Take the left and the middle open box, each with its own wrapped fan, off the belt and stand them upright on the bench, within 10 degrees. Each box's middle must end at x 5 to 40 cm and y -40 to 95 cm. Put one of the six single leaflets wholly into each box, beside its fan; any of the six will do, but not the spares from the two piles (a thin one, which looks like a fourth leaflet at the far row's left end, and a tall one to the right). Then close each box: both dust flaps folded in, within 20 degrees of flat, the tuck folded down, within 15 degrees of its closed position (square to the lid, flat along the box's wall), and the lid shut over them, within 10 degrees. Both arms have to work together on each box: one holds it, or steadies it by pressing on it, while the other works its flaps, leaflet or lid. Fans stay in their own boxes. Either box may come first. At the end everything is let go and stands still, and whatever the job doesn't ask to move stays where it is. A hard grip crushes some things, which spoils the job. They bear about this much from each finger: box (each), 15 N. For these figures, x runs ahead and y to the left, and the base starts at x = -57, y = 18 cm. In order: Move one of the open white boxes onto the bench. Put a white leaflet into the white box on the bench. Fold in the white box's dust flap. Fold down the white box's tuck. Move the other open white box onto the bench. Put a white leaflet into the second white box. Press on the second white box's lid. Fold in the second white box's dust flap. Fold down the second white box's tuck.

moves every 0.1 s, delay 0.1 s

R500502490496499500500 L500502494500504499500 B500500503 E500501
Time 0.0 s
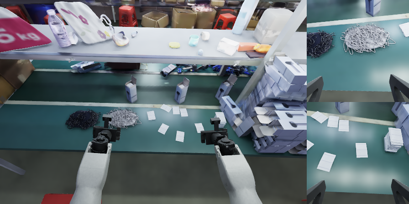C549 R583689360506565576599488502089e577653209 L441685362491562578599515499089e448653210 E500549

R497506479492498501500 L497504488500507498500
R497508468489498501500 L493507480500510498500
R498511462487498501500 L491509476500511499500
R498511462487497501500 L492509476500511499500
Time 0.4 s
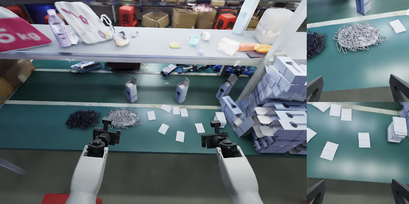C549 R582691350504575566599490505089e580652205 L443687356505562578598511486089e441652206 E500549

R498511462489497501500 L492508476500511499500
R499505478492498500500 L494504486500507499500
R502507474489498499500e615467508 L494504485500507499500
R503507470486497499500e623459517 L496504483500510498500
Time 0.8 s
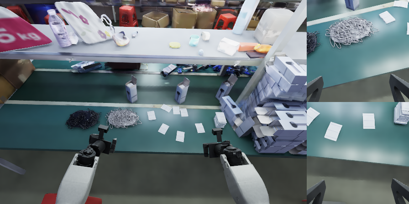C549 R581694340500581559599494508089e591650200 L441690349515562577596509474089e431649198 E500549

R508508458482497498500e627449520 L496505479501512498500
R508513444477497498500e628441521 L491510475500512499500
R511517434474496498500e622437521 L493510476499512498500
R509521423471496498500e615433521 L493508478499512498500
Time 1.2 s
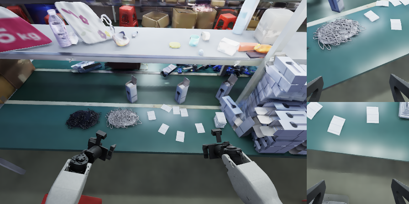C549 R580694336498585553599496510089e611644203 L443692341532561573590505456089e422645194 E500549

R512519431474496498500e601437521 L493505487500506499500
R515519427473496497500e589440518 L493505486500506499500
R516518427473497497500e578443517 L497505484500508498500
R516516436477497497500e565449516 L497505486500507499500
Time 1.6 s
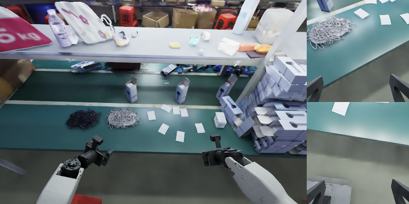C549 R579697324495592538599499514089e629634207 L442693336542559569584503446089e416642191 E500549

R515512445480497497500e552456514 L492507485500507500500
R514508458485498497500e540464513 L496505485500508498500
R512504474491498498500e528473512 L496505484500508499500
R508500489496499499500 L495506486500506499500
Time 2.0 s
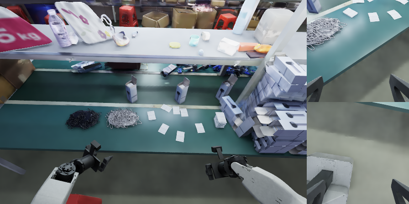C549 R582702307496598518599501517089e642623210 L441695330550558565578502438089e411639189 E500549

R503500494498499499500 L496504489500505499500
R496501495e511487513 L497503494499503499500
R497501496e514483517 L497501495499503500500
R502497501 L497501494500504499500
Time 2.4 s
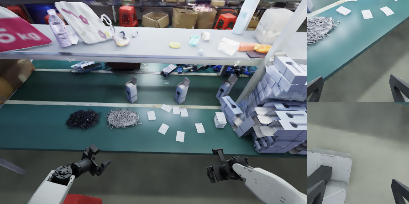C549 R579703304494599515598503518089e646619213 L440697327554558561575501434089e408637188 E500549

R508495507 L497501493501504499500
R502498503e509487514 L496503492500503500500
Re511485517 L497503493500503500500
R500498501 L498501496
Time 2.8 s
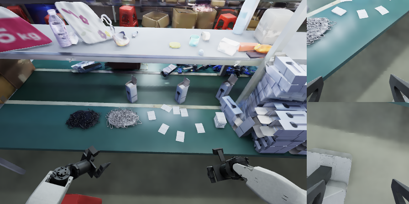C549 R580703305495599516598502519089e649615217 L440698325557557559571501430089e406636188 E500549

R505496506 L498500499
R502501499 L498499500
R498503495 L498499500
R498503496 L498499500
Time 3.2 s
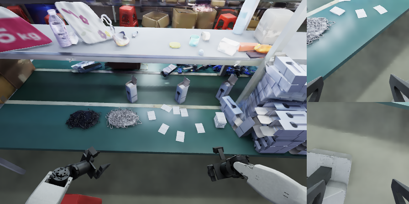C549 R582701307496598518598501518089e651613219 L440698325558557558571501429089e406636188 E500549

hold
hold
hold
hold
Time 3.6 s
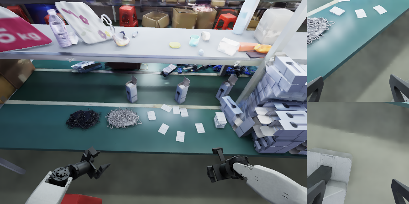C549 R582701307496598518598501518089e651613219 L440698324558557558571501429089e406636188 E500549

R499501498
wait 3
B505500499
B510500498
B515500498
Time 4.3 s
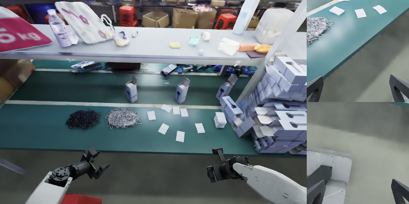C549 R582701307496598518598501518089e651613220 L440698324558557558571501429089e406636189 E500549

B519500498
B520500497
B521499497
B521499497
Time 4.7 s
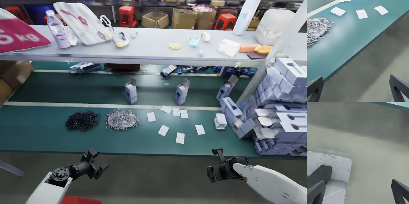C549 R582701308496598518598501518089e651613220 L440698325558557558571501429089e406637189 E500549

B521499497
B521499497
B520499497
B520499497
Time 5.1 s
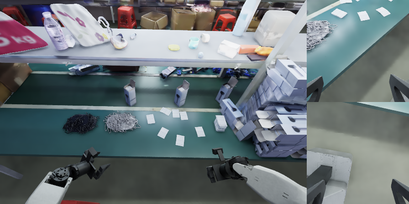C549 R586700308496598518598501519089e656612221 L444697324557557559571501430089e411636188 E500549

B520499497
B520499497
B521499497
B521499497
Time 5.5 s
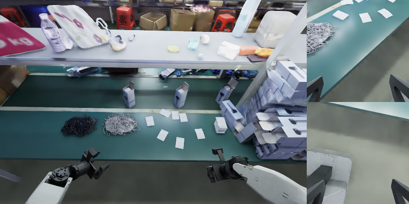C549 R584703306496598518598501519089e654614219 L442700322557557559571501430089e409638185 E500549

B521498496
B521498497
B520498497
B520499497
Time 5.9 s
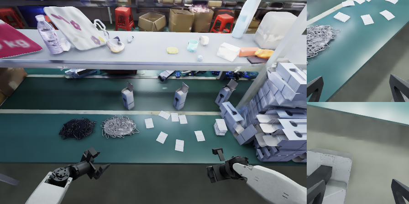C550 R579704307496598518599501516089e647616219 L438701327559557557569501428089e402639191 E500549

B520499497
B521499497
B521499497
B521499497
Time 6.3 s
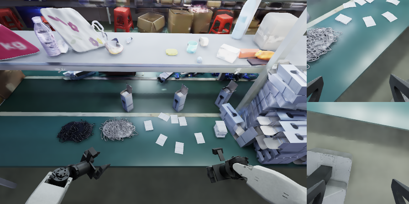C549 R581703311496598518598501518089e650615224 L439700327558557558571501430089e405638191 E500549

B521499496
B521498497
B520498497
B520498497
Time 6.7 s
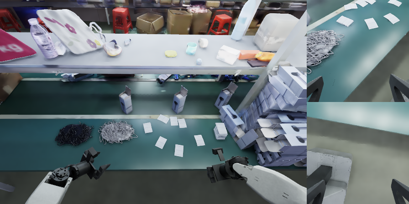C549 R584703309496598518598501519089e654615222 L442700324557557559572501430089e410638187 E500549

B520499497
B521499497
B521499497
B521499497
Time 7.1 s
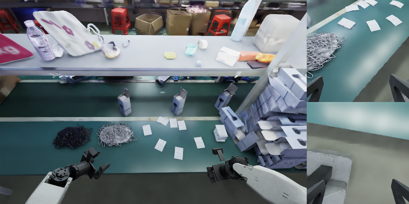C549 R582703307496598518598501518089e652615219 L440700324558557558571501429089e406638188 E500549

B521499497
B520499497
B520498497
B520498497
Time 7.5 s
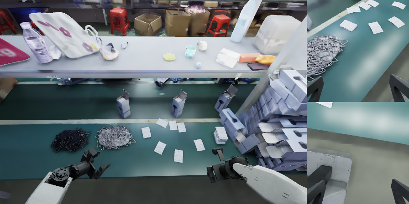C549 R582702307496598518598501517089e650613219 L440699325558557558570501429089e405637189 E500549

B520498497
B521499496
B521499497
B521499497
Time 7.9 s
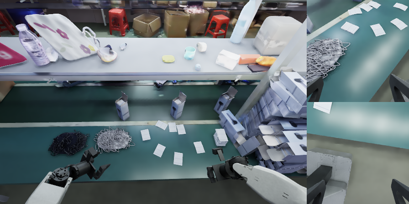C549 R584702308496598518598501518089e653613221 L442699325558557558571501429089e408637189 E500549

B521499497
B521499497
B520499497
B520499497
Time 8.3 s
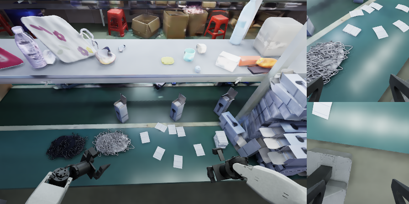C548 R584700310496598518598501518089e654611223 L442697327558557558571501429089e409635190 E500549

B520498497
B521498497
B521498496
B521499497
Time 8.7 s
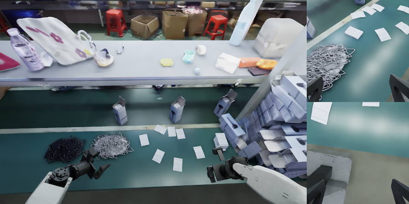C549 R584699307496598518598501518089e653610219 L442696324558557558570501429089e408634188 E500549

B521499497
B521499497
B520499497
B520499497
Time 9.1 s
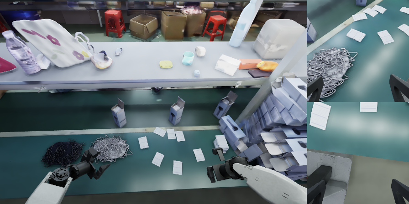C549 R580701308496598518598501518089e649613221 L438698326558557558570501429089e404636190 E500549

B520499497
B521499496
B521498496
B521498497
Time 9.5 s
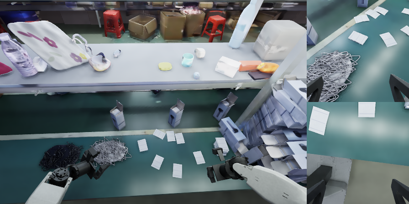C549 R582704305496598518598501518089e652616218 L440701322558557558571501429089e407639186 E500549

B521498497
B521499497
B520499497
B520499497
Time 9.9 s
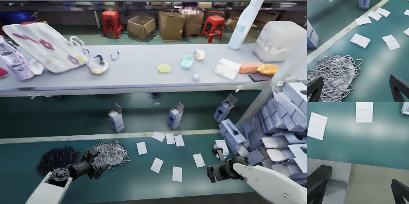C549 R585702312495598518598501520089e656613225 L443699325557557559572501431089e412637189 E500549

B520499497
B521499497
B521499497
B521499497
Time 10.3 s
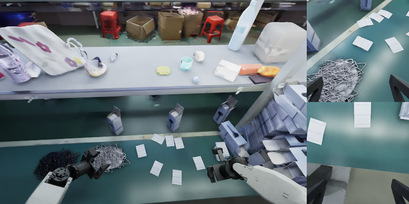C549 R582703307496598518598501518089e652614220 L440700324558557558571501429089e407638187 E500549

B521499497
B521499497
B521499497
B520499497
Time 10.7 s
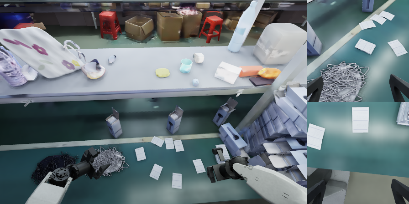C549 R581701312496598518598501519089e651613225 L439698327557557559571501430089e407636191 E500549

B520498497
B520498497
B521498497
B521499497
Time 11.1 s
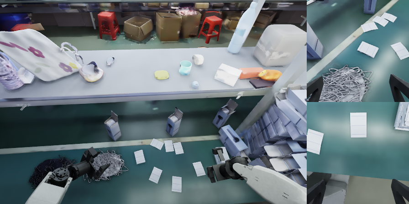C549 R581701310496598518598501519089e651613223 L439698326557557559571501430089e406636190 E500549

B521499497
B521499497
B521499497
B520499497
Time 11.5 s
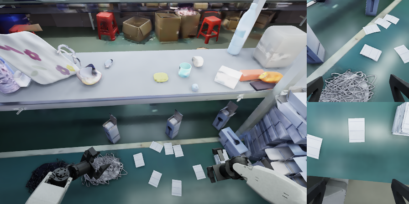C549 R580697307496598518598501519089e650608220 L438694323557557558571501430089e405632187 E500549

B520499497
B520499497
B521499497
B521499497
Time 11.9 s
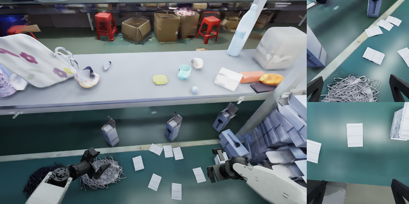C549 R583701310496598518598501519089e653612223 L441698326557557558571501430089e408636190 E500549

B521499497
B521499496
B521499497
B520498497
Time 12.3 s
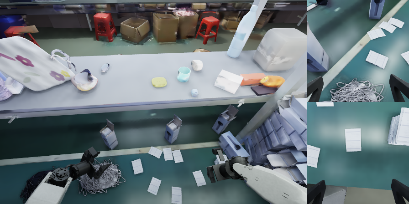C549 R582704308496598518598501518089e651615220 L440701325558557558570501429089e406639189 E500549

B520498497
B520498497
B521499497
B521499497
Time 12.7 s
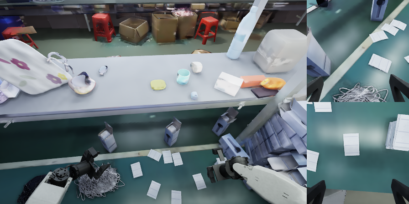C550 R582705305496598518598501519089e652616217 L440702320557557558571501430089e407640184 E500549

B516499498
B511499498
B506499499
hold
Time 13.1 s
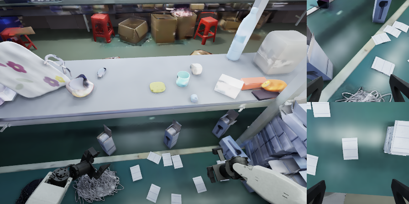C549 R577702307496598518598501518089e647613220 L435699324558557558571501429089e402637187 E500549

hold
hold
R498509501498500500500 L495507503501499499500
R496518502497500499500 L491515507502499498500
R493529503495499499495 L485525511502498497500
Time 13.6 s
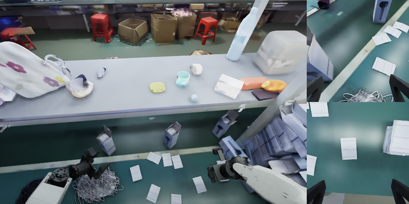C549 R579705307498599516598500518089e646614221 L433701324558556559571501430089e403637189 E500549

R485534503495499500495e485512524 L483527515504498496500
R484533504495499500495e487509528 L485527515504498495500
R489532511496499500495e485509529 L485528514503497495500
R492531516497499499495 L485528515504497495500
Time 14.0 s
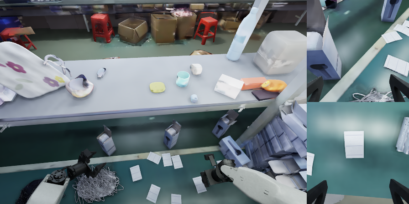C549 R573720304497600506598501521082e639620227 L425712329559549564573501432089e406640196 E500549

R492528515497499499500 L486527515504498496500
R489530506496499499495 L485527516504498496500
R487531502496499500495e484508523 L484527516504498496500
R488531500496499500500e487504525 L484527517504498496500
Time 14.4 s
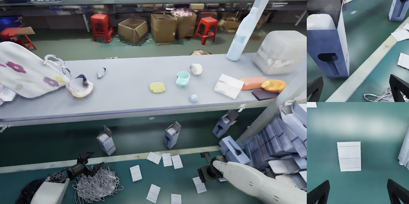C549 R571732308500600502598499521075e633624235 L418723334560542568575501434089e410643207 E500549

R493524506 L487525515503498496500
R500515515 L489521515503498496500
R499511510 L492517513503498496500
R496512502e496498514 L494514511502498497500
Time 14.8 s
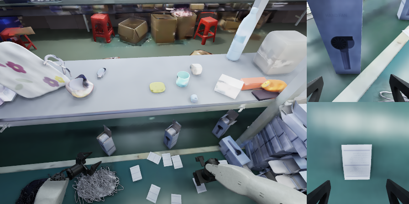C549 R569740310500600501598500522075e629626240 L412732339560536571576501435089e414645221 E500549

R498511500499500500500e498495516 L496511509
R499505504 L499507506
R500500511 L499505505501500499500
R499501508 L499505504
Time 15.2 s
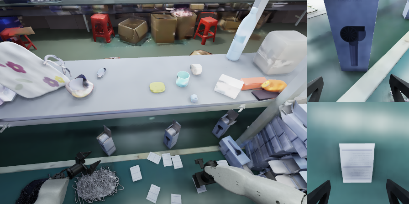C549 R570744308501600499598500522075e628625244 L410735341560534573577501436089e416644230 E500549

R497504501e500496510 L499507505501499498500
R497505500e500495512 L500506505
R498502504 L500506506
R500501508 L500505505501500499500
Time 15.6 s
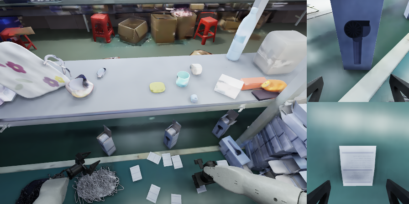C549 R570746308500600499598500522075e628624246 L408738342560532573578500437089e417643237 E500549

R499501504 L501502505
R497501502 L503500504
R497500501e500496507 L504499502
R497500500e501496506 L504501500
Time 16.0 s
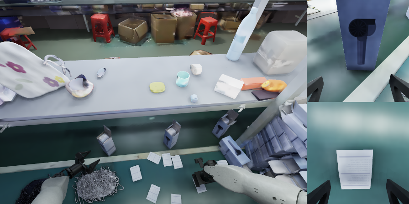C549 R570747309500600500598500522075e628624247 L407738343560531574578501437089e418642242 E500549

R499497505 L503501499
R499499503 L504502499
R499501499 L503501499
R499501498 L502501500
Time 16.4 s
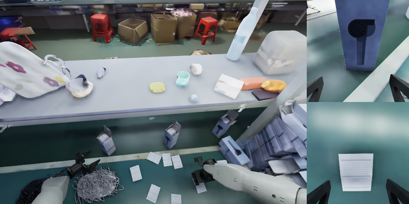C549 R569746310500600500598500521075e628624248 L408738343560531574578500437089e418642242 E500549

hold
hold
hold
hold
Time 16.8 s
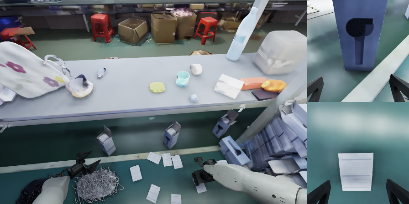C549 R569746310500600500598500522075e627624249 L408739343560531574578500437089e419642243 E500549

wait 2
R500501501 L504501505
R500503501 L508503509
R498506500 L517506519
R497508500 L525508527501502499500
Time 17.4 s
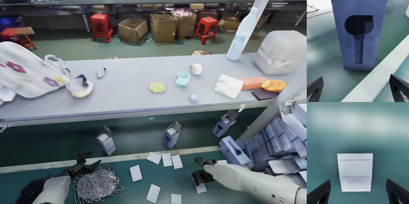C549 R570747310500600500598500521075e627624249 L410741344560532574578500437089e421641249 E500549

R497509500500499500495e503507508 L528509532e518498547
R499512500500499500495e506510509 L526509532e514508530
R501509506 L520507524
R503508507 L511509514500500500495
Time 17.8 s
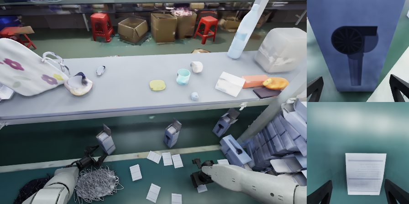C549 R574744307499600498597501524070e635620251 L427736354562530573576500435089e433634261 E500549

R503508503 L508512507499500500495
R502508502 L505509507
R501506501e501502506 L503506505
R500505502e501500508 L503503506
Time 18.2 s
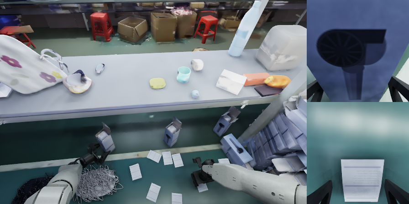C549 R572745311500600499598501522070e632621253 L427737360562530572576500435084e432635266 E500549

R500503506 L504503507
R500503504 L503504504
R500506501 L502504502499500500495
R501508500 L501503500499500501495
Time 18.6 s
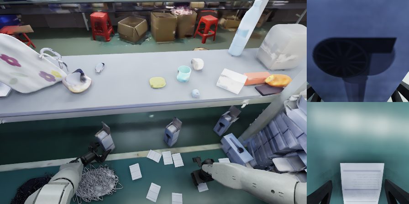C549 R575746310500600500597500525070e636622255 L430738356560530574577500437083e436636261 E500549

R501506500 L499502500500500501495
R500504500 L499501501500500500495
R498504499 L499501500500500500495
R498504499500500501495e498499504 L500501500500500500495
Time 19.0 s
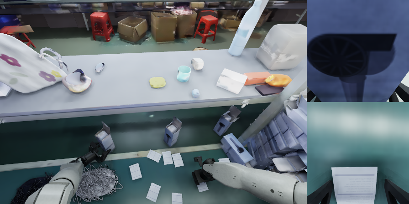C549 R577748311501600500597500524070e636622255 L430739356561531573577500436075e436636262 E500549

R498504499500500501495e498499504 L499501500500500500495
R500502500500500500495 L499501500500500500495
R500502501500500500495 L500502499500500500495
R500502500500500500495 L500502499500500500495
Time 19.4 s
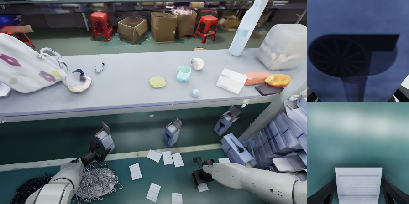C549 R576748311500600500597500525063e636621256 L430738357560531574577500437068e436636261 E500549

R500502500500500500495 L500501500499500500495
R500502500500500500495 L500502499499500500495
R500502500500500500495 L500502499500500500495e501497504
L499503498500500500508e502494510
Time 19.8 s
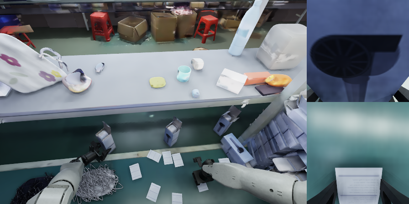C549 R576748311499600500597501525056e636621256 L431738356560530574577501437067e436637260 E500549

hold
hold
L500502498
R501501500500500500495 L499502499
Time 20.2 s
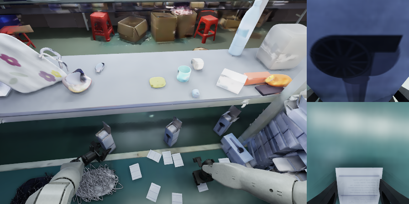C549 R576748311499600500597501524055e636621256 L431738357561531573577499436067e437636262 E500549

R501501500500500500495
R500501500500500500495
R500501500500500500495
R500501500500500500495
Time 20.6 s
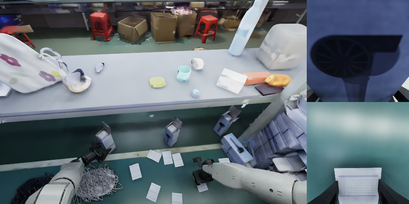C549 R575748311499600500597501524052e636621256 L431738357561531573577500436067e437636262 E500549

R500501500500500500495
R500501500500500500508
hold
hold
